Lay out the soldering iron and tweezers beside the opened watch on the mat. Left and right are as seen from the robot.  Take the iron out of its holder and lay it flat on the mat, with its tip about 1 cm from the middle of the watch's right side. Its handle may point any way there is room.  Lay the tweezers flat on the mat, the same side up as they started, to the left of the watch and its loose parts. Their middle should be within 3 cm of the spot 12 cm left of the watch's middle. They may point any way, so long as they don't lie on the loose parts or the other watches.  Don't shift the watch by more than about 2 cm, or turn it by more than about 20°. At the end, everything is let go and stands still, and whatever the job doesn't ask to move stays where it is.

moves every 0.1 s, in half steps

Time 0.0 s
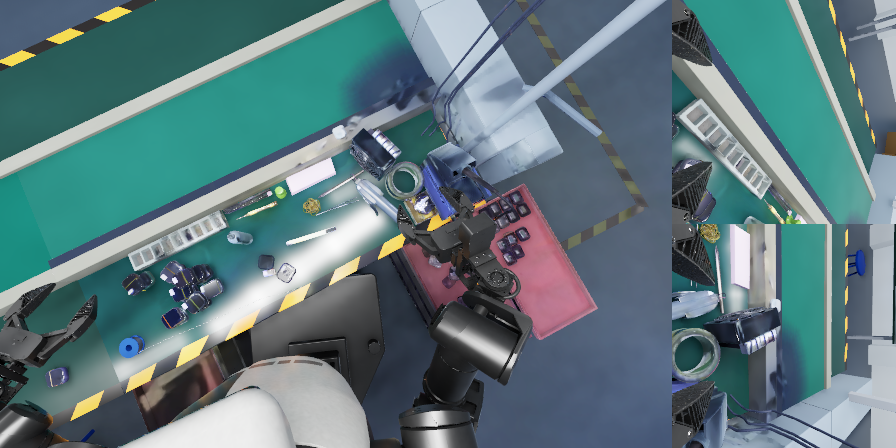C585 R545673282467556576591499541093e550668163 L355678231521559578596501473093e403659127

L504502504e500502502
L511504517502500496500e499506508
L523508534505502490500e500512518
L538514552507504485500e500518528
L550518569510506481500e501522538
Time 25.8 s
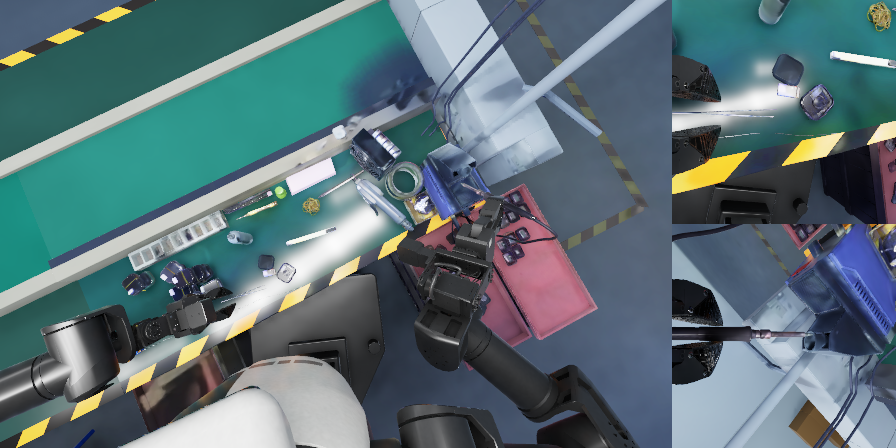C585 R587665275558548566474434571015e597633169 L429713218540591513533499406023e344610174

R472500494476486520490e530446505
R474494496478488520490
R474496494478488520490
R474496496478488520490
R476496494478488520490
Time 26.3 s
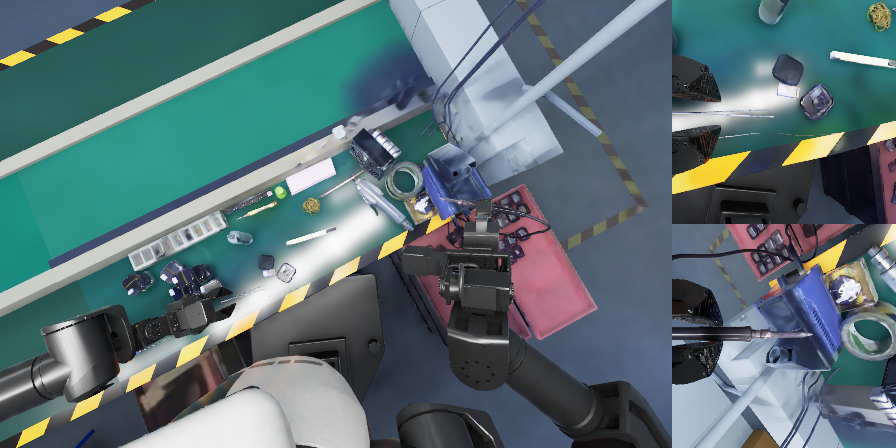C585 R579666272538573557477447582015e603622170 L429713218540591513533499406023e344610174

R476492498480488520490
R478492496480490520490
R478492498480490520490
R482494498478490522490
R482494498478492522490
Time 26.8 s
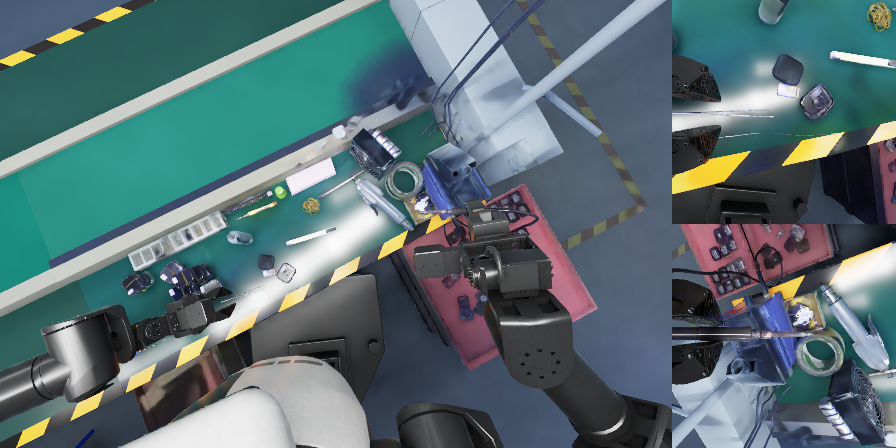C585 R571667270515589542477462590015e603622170 L429713218540591513533499406023e344610174

R482494500480492520490
R478496500478490520490
R492496501487494511490e511476517
R494494503491496509490e511472515
R487502493485494513490
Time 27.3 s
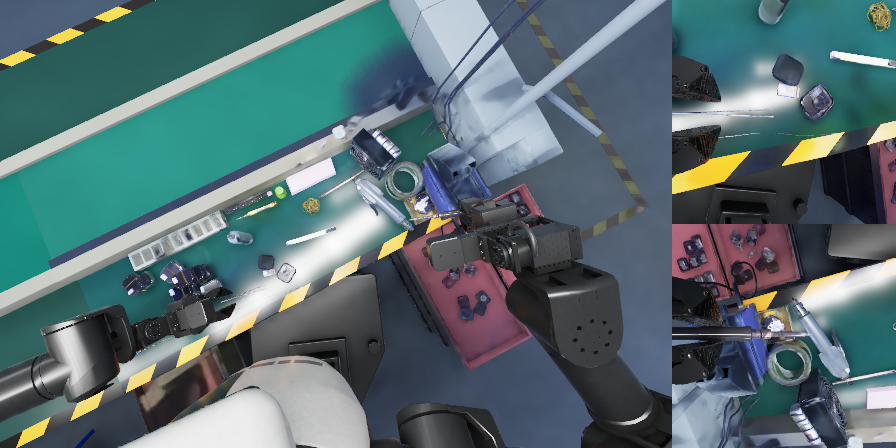C585 R566667269499596528476472593015e605619175 L429713218540591513533499406023e344610174

R488500497485494513490
R496498502491496507490
R498498502493496505490
R492502497491496507490
R490502497491496507490e507476513
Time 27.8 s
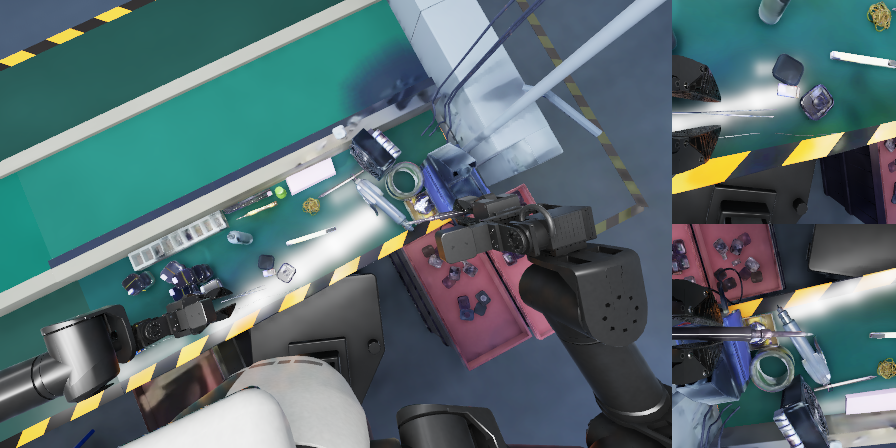C585 R564667269489597520474478594015e605617178 L429713218540591513533499406023e344610174

R490502495489496507490e507472515
R494500497489496507490
R498502500494498503490
hold
hold
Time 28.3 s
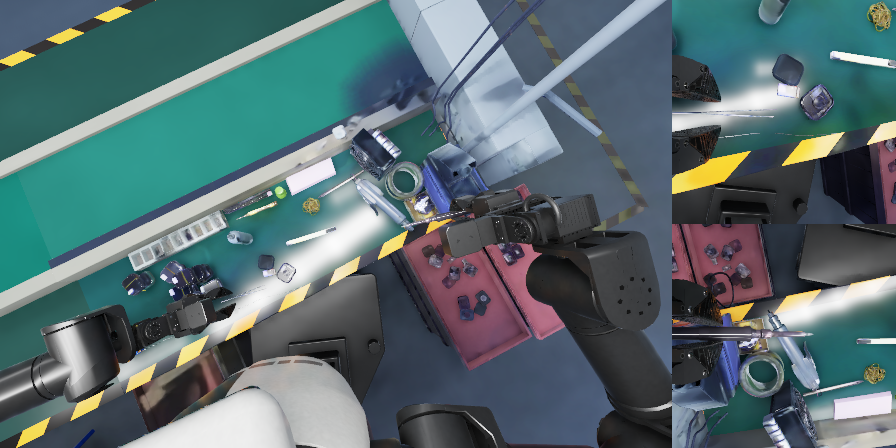C585 R563667268485598514473482594015e606614180 L429713218540591513533499406023e344610174

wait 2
R500504498e498504498
R500514496498502502490e496512496
R501528492495506506490e495522492
R499544488493508507490e491532489
R491558485491510509490e487542489
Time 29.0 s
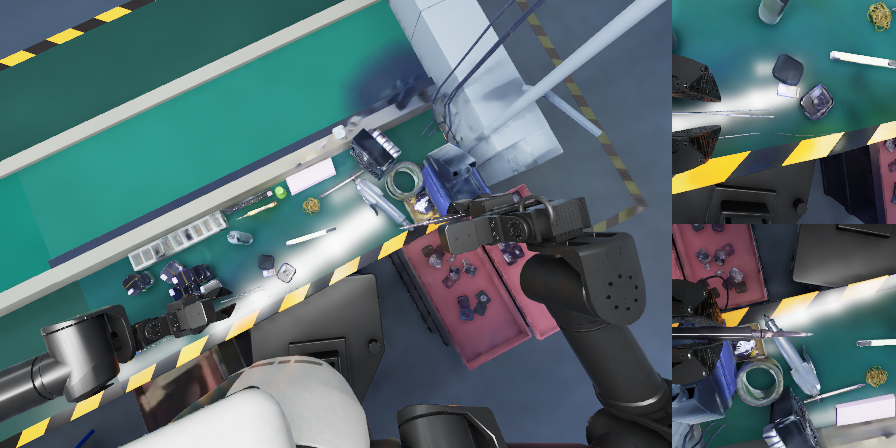C585 R563674267483598512477485596015e605618179 L429713218540591513533499406023e344610174

R481568482489510511490e483550492
R468576479489508511490e478556494
R452582478489506513490e474562498
R434586476487504515490e468568503
R418584479487502515490e463570511
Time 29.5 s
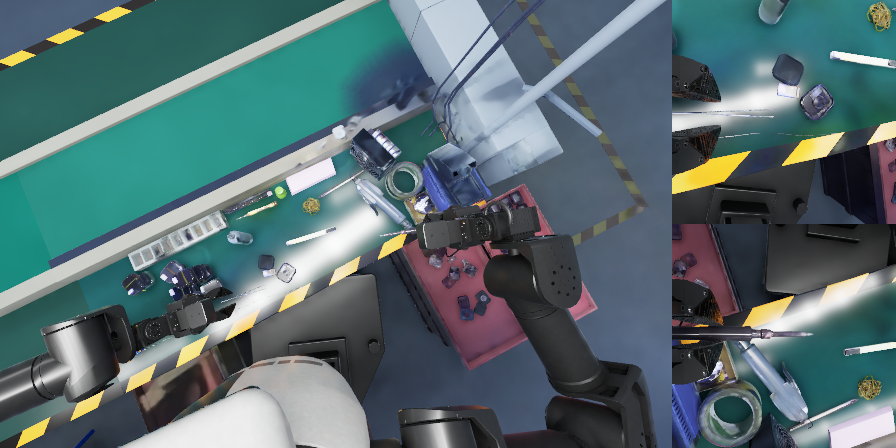C585 R552694262473596503485493599015e598633179 L429713218540591513533499406023e344610174

R400580477486496517490e458570518
R386572478489492515490e454568524
R377564479489490513490e451564530
R370552476491486513490e449558534
R372544477493482511490e449550536
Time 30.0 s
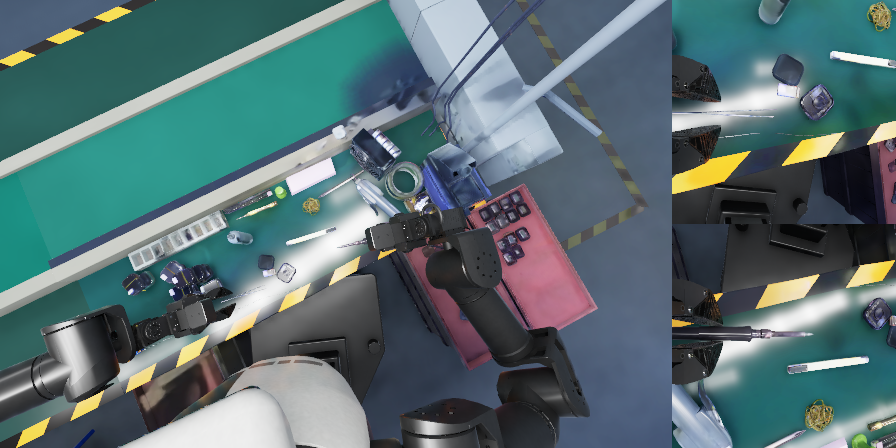C585 R523711256463593491477500597015e587649186 L429713218540591513533499406023e344610174

R376534477495482510490e450544538
R387524480497482508490e455536536
R401516481499484506490e459528533
R421512485500486504490e465522527
R441506487500488502490e474516522
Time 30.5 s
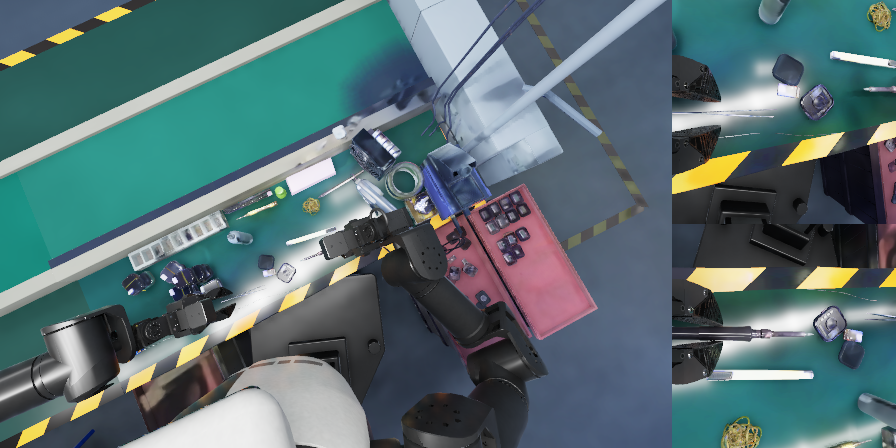C585 R499717251460591484464500593015e577657193 L429713218540591513533499406023e344610174

R464502493500494502490e485508513
R484500497e493504505
R494500499
R496500500
R496500500
R496500500
hold
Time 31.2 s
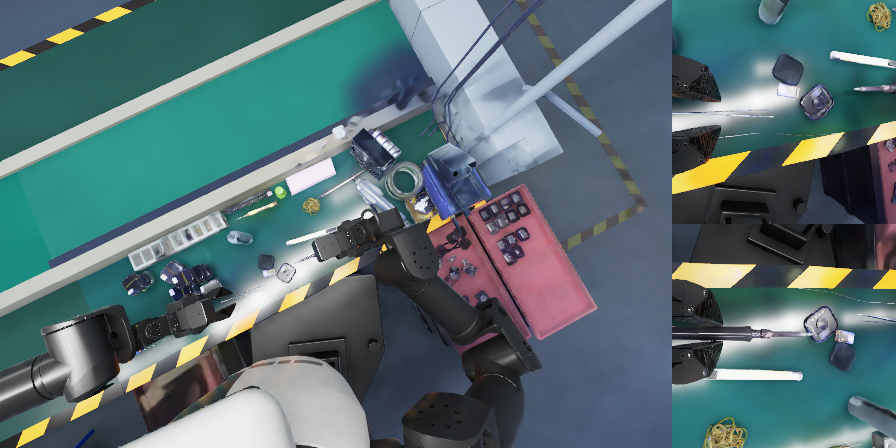C585 R496717251460590484463500593015e575658194 L429713218540591513533499406023e344610174

hold
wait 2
R498510498
R499522494
R501518492
R501516494
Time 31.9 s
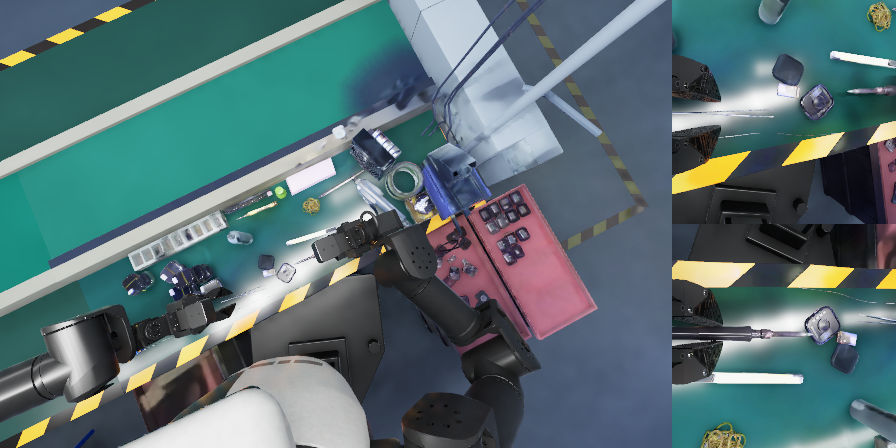C585 R496720250460590484462500593015e575658194 L429713218540591513533499406023e344610174

R500518498e509492507
R501520494e511492507
R506512497
R504508498
R504510500
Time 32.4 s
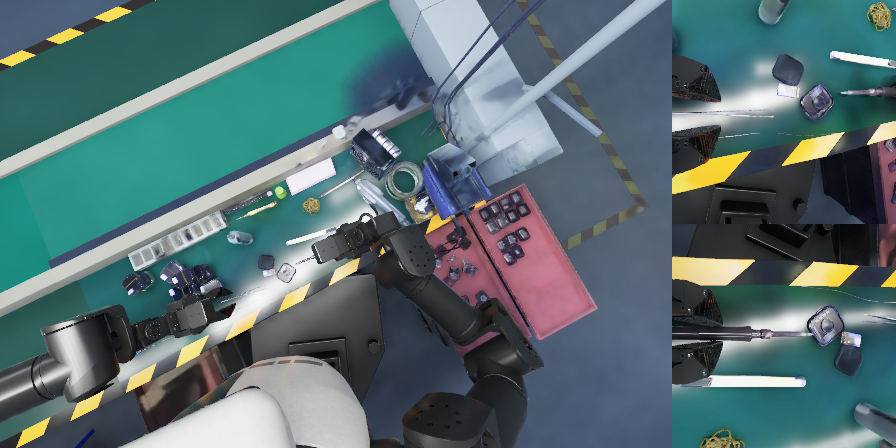C585 R495723250460590484463500593015e576657194 L429713218540591513533499406023e344610174

R504512500
R502512498
R500512498
R500508498
R502504498
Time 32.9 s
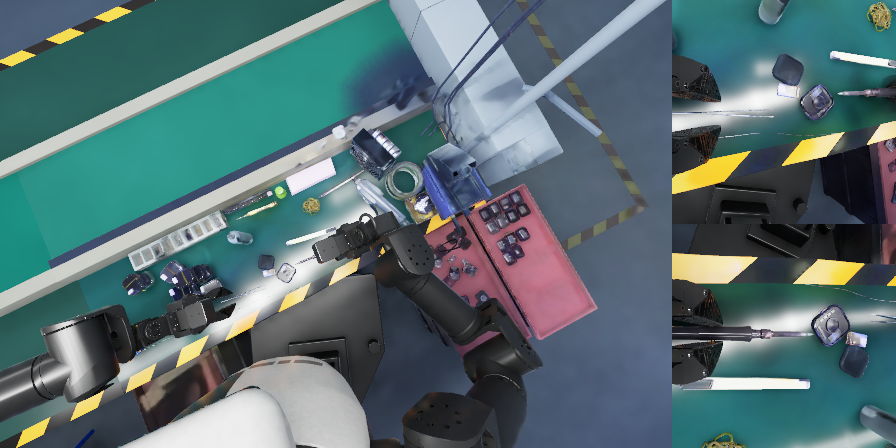C585 R496725250460590484462500593015e576657194 L429713218540591513533499406023e344610174

hold
hold
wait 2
R502500500500500500526
R502500500500500500526
R502500502500500500522
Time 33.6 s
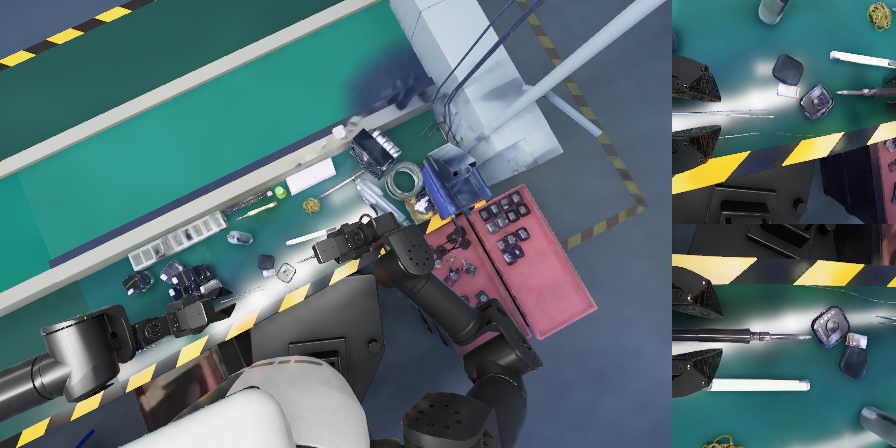C585 R496725249460590483462500593034e576657194 L429713218540591513533499406023e344610174

R500498500500500500510
R500488500
R500476500
R500472502
R500472502
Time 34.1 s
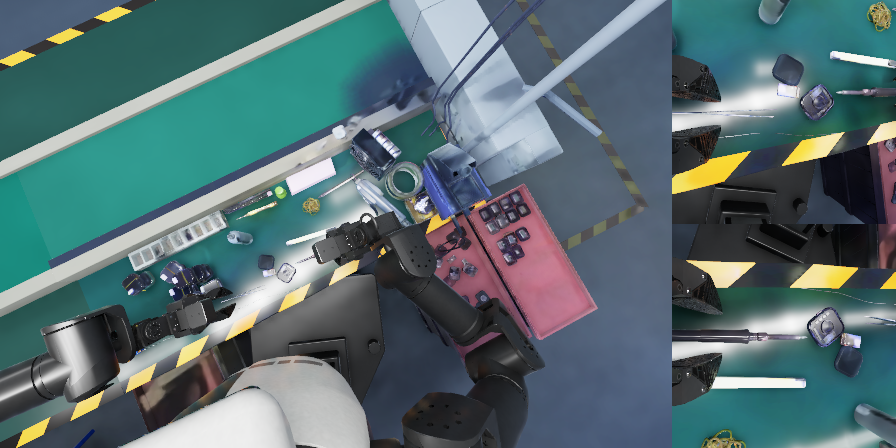C585 R496721249460590483463500593040e577657195 L429713218540591513533499406023e344610174

R504472502
R506472503
R508472505e517484514
R509472507e519480516
R511474507
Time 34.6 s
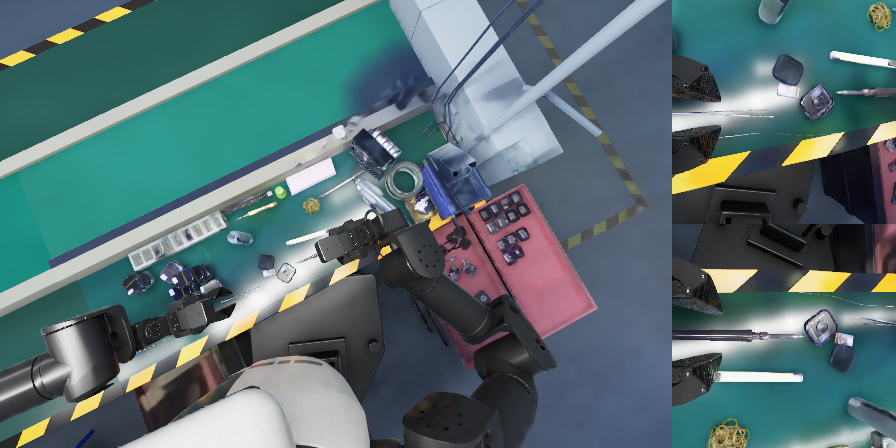C585 R498715250460590483463500593040e580654196 L429713218540591513533499406023e344610174

R508474503
R506484503
R502494502
hold
hold
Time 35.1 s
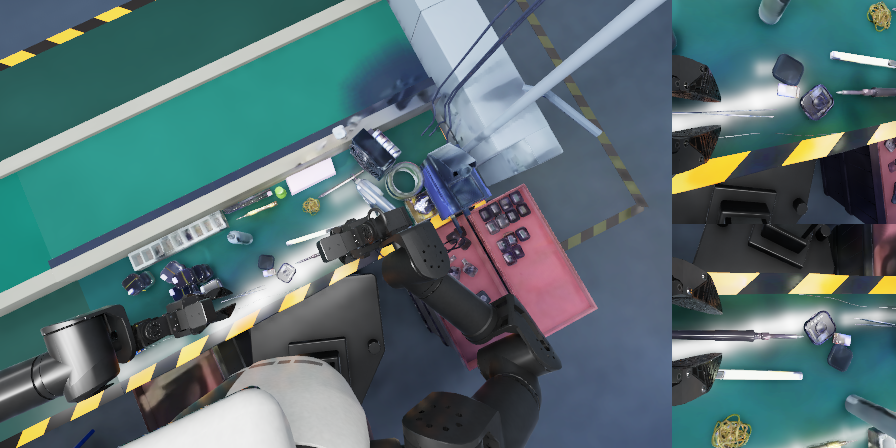C585 R499712251460590484463500593040e581653197 L429713218540591513533499406023e344610174

hold
hold
hold
hold
hold
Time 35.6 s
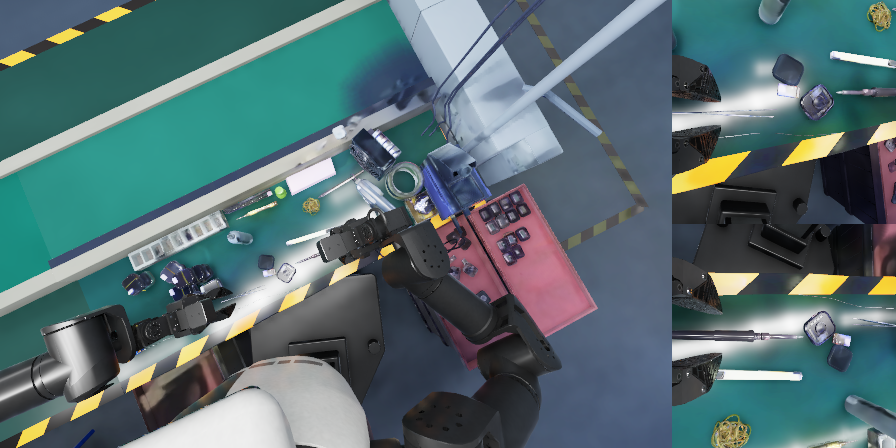C585 R499712250460590484462500593040e581653197 L429713218540591513533499406023e344610174

hold
hold
hold
hold
hold
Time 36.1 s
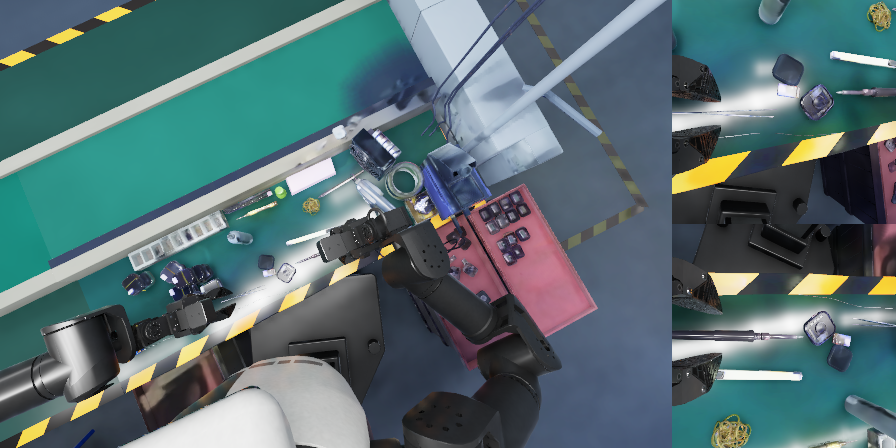C585 R499712250460590484462500593040e581653197 L429713218540591513533499406023e344610174

done
